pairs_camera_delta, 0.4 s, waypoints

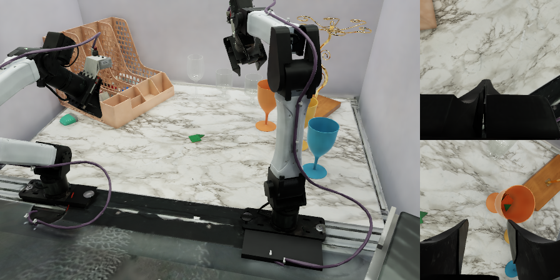R 120 -230 1131, 8 16 98, 96 -29 -3, 55. L -321 -81 1029, 52 30 80, 72 34 -60, 0. Camera 687, 0 -83 -56

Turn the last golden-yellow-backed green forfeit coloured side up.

R: position x=-55 y=+42 z=+8 rotation rx=-13.5 ry=-12.5 rz=-32.3 grip=+2 | L: position x=-2 y=-40 z=-17 rotation rx=+5.2 ry=-2.6 rz=-2.7
